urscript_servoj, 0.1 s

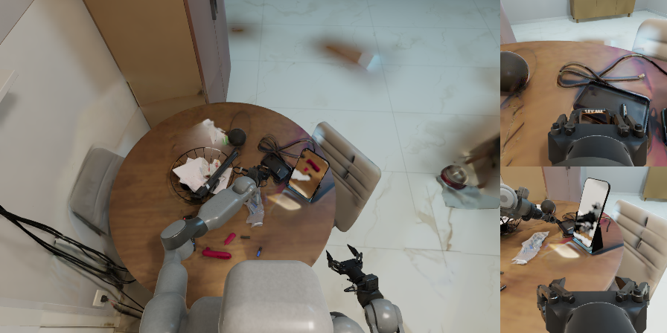R joints 43 -62 -107 139 41 -19 -16, 298 -330 179, 80 21 -56, 25 -97 0, 89. L joints 6 -80 44 -51 -66 22 -18, 740 -59 49, 73 -33 -60, -39 -92 2, 44. Camera 19 -13 1325, 50 2 -87, 0 -100 -2
servoj([0.7575, -1.0901, -1.8624, 2.4255, 0.7165, -0.3306, -0.2858]) # right
rq_move(0) # right
servoj([0.1049, -1.4033, 0.7654, -0.8861, -1.1599, 0.3872, -0.3211]) # left
rq_move(129) # left

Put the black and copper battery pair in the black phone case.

servoj([0.0930, -1.4422, 0.7952, -0.7829, -1.1276, 0.3363, -0.2352]) # left
rq_move(162) # left
